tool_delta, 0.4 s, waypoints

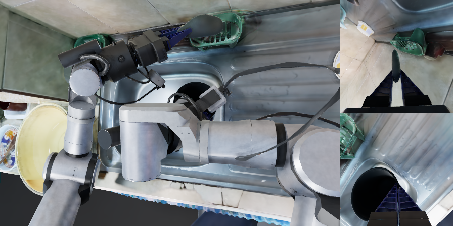R -167 617 51, 21 95 25, 59 8 -80, 4. L -210 555 272, 78 47 41, -62 51 59, 21. Camera 696, -42 90 10, 91 42 0

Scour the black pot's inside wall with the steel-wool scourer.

R497500489494497511496 L493495511502496495479
